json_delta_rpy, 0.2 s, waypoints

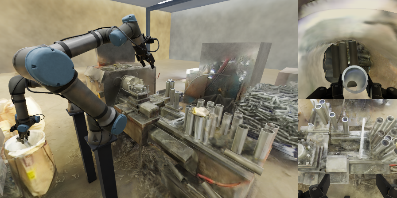R 370 -334 1352, 49 2 -87, 1 -100 -1, 88. L -471 668 558, -13 12 -98, 64 77 0, 43. Camera -240 -1058 1496, 60 71 -37, 76 -64 0

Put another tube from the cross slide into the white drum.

{"left": {"position": {"x": -0.1, "y": 0.0, "z": 0.0}, "rotation": {"roll": 0.1, "pitch": -0.1, "yaw": 0.1}, "grip": 0.11}}
